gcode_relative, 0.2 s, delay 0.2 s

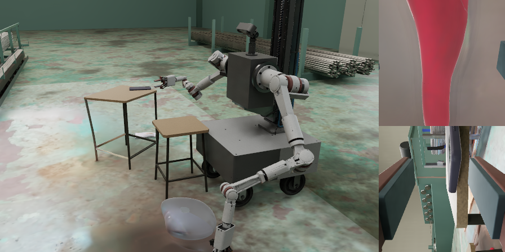R 346 -869 546, 90 43 -1, -1 0 -100, 39. L 527 743 154, 22 14 -96, -81 -52 -26, 78. Camera 983 1679 1142, -32 -88 -34, -94 34 0

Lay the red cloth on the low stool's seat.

T1 G91 G1 X0.0 Y0.0 Z0.0 A0.0 B0.0 C0.0 S40.0
T2 G91 G1 X-0.9 Y-0.2 Z-0.5 A0.0 B0.0 C0.0 S77.8
